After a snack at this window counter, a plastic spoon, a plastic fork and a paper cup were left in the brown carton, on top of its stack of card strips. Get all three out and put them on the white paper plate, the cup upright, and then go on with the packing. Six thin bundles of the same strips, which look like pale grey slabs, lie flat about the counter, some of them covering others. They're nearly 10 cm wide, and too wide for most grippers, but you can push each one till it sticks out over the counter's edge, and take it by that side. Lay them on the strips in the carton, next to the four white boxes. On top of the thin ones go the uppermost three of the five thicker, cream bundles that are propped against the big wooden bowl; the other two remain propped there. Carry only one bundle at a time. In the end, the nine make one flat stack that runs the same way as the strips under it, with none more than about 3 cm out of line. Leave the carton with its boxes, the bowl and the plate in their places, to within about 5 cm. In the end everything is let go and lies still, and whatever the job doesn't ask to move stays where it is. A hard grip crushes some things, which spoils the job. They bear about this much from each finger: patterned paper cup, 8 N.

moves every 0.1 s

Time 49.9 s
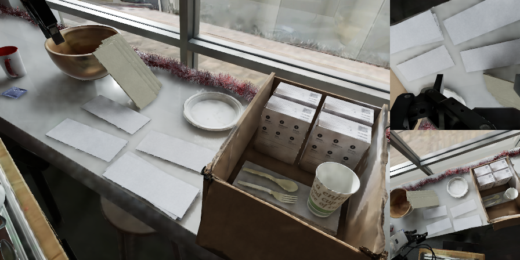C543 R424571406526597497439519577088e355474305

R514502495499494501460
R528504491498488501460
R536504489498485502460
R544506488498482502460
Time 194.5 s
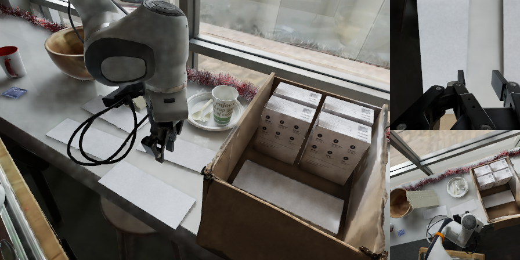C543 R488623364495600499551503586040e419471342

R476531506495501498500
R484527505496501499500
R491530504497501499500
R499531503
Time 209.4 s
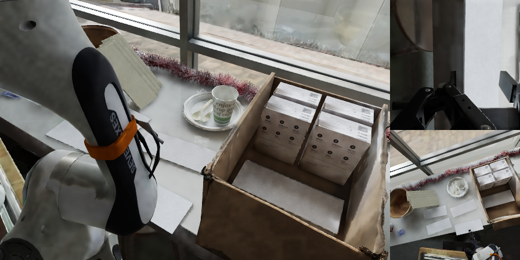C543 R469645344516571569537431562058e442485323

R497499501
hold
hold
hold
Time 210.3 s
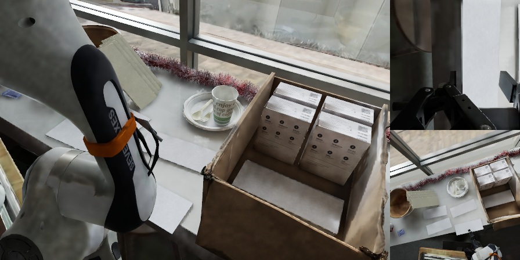C543 R469645346516571569538431562058e442485324

R508524514
R508526512
R507527509
R506523505
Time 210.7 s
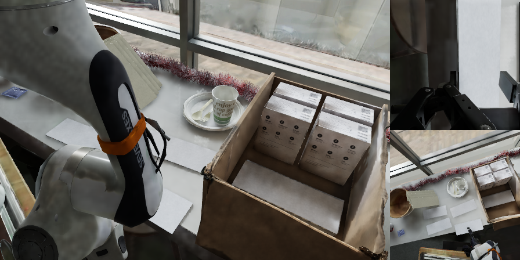C543 R471648350516571569539432562058e445487325

R504519502
R505513502
R506509503
R506506505
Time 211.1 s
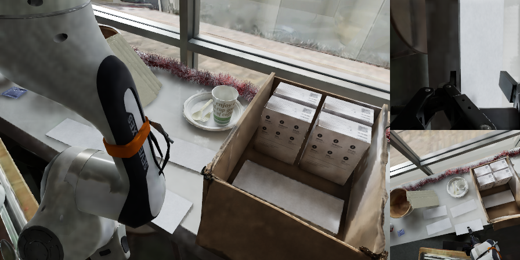C543 R471650350516571569539432562058e446488326

R507504506
R506499505
R506494504
R506489504
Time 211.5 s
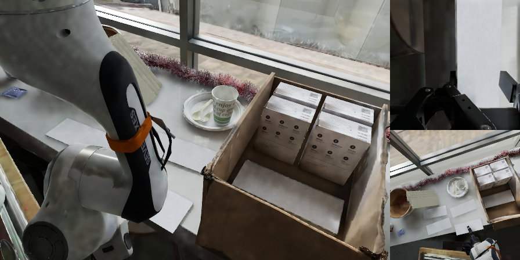C543 R472649351515571569538432562058e446487326

R505484504
R504478506
R503475507
R502472509
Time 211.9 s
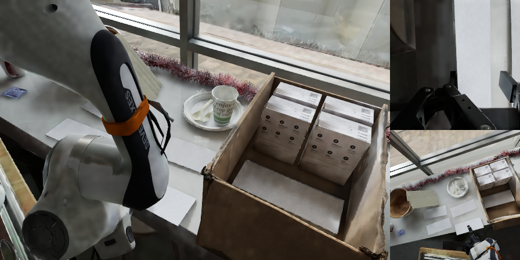C543 R474644353517571568538432562058e442484327

R503472511
R503473512
R504474514
R502481510
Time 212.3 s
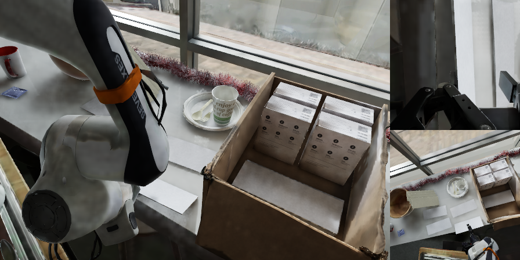C543 R476637356517571568538431562058e435479329

R499489507
R497495503
R497499501
R497500501
